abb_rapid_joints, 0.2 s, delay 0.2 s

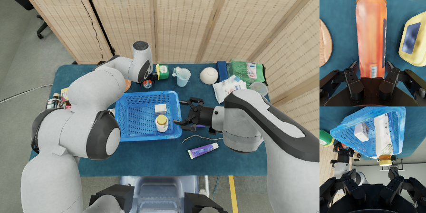R joints -1 -7 5 -148 85 123 1, 458 -50 249, 22 85 -48, -97 25 -1, 82. L joints -3 51 -7 -82 8 132 -77, 712 139 25, -1 0 -100, 32 -95 0, 68. Camera 244 1 858, 36 5 -93, 10 -99 -1
T_ROB_R: MoveAbsJ [-0.7,-7.4,5.2,-147.8,85.0,122.8,0.6], vmax, fine, tool0;
T_ROB_R: g_MoveTo 82.2;
T_ROB_L: MoveAbsJ [-3.2,50.7,-7.2,-82.4,7.6,132.4,-76.6], vmax, fine, tool0;
T_ROB_L: g_MoveTo 68.3;

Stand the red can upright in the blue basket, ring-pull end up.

T_ROB_R: MoveAbsJ [-1.2,-8.2,4.7,-146.0,82.5,121.6,3.9], vmax, fine, tool0;
T_ROB_R: g_MoveTo 81.9;
T_ROB_L: MoveAbsJ [-3.4,51.4,-7.0,-82.1,7.6,132.8,-76.7], vmax, fine, tool0;
T_ROB_L: g_MoveTo 68.4;
